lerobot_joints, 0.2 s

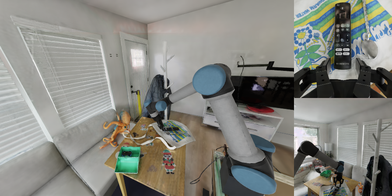R joints -196 -60 98 -108 -107 140, 532 -95 40, -40 -20 -90, -45 89 0, 48. Camera 269 569 617, 50 -79 -36, -86 -51 -6
{"j1.pos": -196.5, "j2.pos": -60.1, "j3.pos": 97.5, "j4.pos": -107.6, "j5.pos": -107.5, "j6.pos": 140.0, "grip.pos": 56}

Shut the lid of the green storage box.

{"j1.pos": -196.5, "j2.pos": -61.2, "j3.pos": 97.0, "j4.pos": -106.1, "j5.pos": -107.5, "j6.pos": 140.0, "grip.pos": 56}
